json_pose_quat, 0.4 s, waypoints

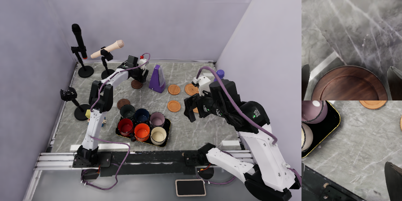R 170 -202 303, 60 36 -71, 51 -86 0, 88. L 567 50 37, 53 -45 -72, -64 -77 1, 84. Camera -124 7 858, 51 -3 -86, -2 -100 2
{"right": {"position": [0.170, -0.202, 0.303], "rotation": [0.101, -0.893, -0.244, -0.365], "gripper": 0.088}, "left": {"position": [0.567, 0.050, 0.037], "rotation": [0.133, 0.872, -0.315, 0.350], "gripper": 0.084}}

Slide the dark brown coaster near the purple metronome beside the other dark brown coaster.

{"right": {"position": [0.169, -0.203, 0.304], "rotation": [0.103, -0.892, -0.243, -0.366], "gripper": 0.089}, "left": {"position": [0.553, 0.061, 0.014], "rotation": [0.137, 0.873, -0.316, 0.347]}}
